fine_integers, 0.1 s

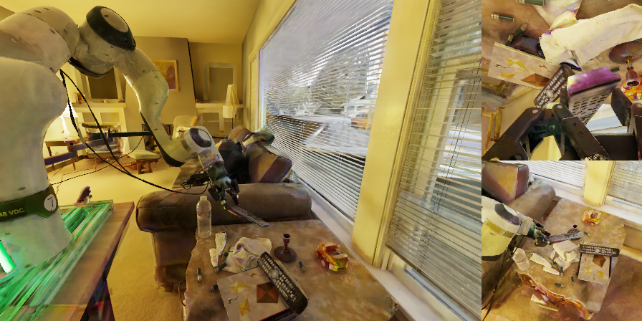R 499 193 210, 32 -57 -76, 83 55 -7, 49. Camera 346 -469 579, 26 93 -27, 96 -26 2
49864,19263,21005,11535,22235,-5059,4931

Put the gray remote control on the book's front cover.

50231,16110,21290,13061,21776,-4708,951
